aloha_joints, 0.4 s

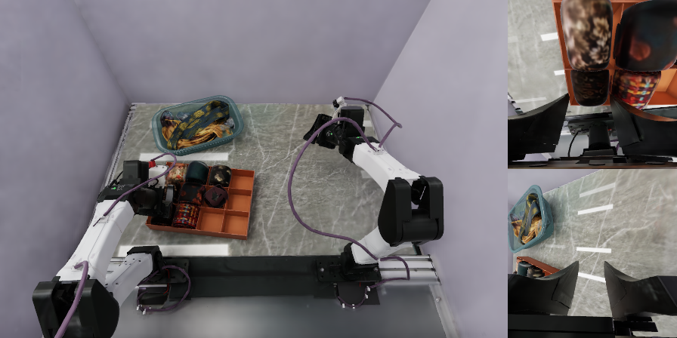R joints 3 92 61 -7 -17 20, 431 -218 156, 75 33 -58, 7 -90 -43, 46. L joints 2 55 37 -50 2 8, 178 310 85, 35 -3 -93, -12 -99 -1, 73. Camera -119 10 858, 51 -2 -86, -1 -100 2
[0.029, 0.964, 0.640, -0.867, 0.040, 0.144, 0.88, 0.055, 1.597, 1.069, -0.114, -0.291, 0.341, 0.56]

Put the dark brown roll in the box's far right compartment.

[0.041, 0.981, 0.610, -0.825, 0.063, 0.144, 0.89, 0.055, 1.597, 1.069, -0.114, -0.291, 0.341, 0.55]
